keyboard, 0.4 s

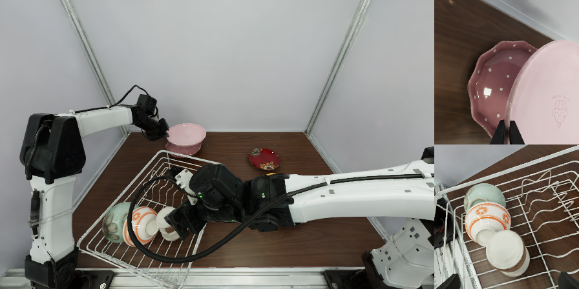R -96 395 220, -74 59 32, 50 18 85, 87. L -249 460 633, 25 80 55, 88 -43 22, 4. Camera 582, 0 63 77, 100 0 0

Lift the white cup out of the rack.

R> a4 s11 i3 q2 l1 L> a6 f12 w1 q2 l1 x4
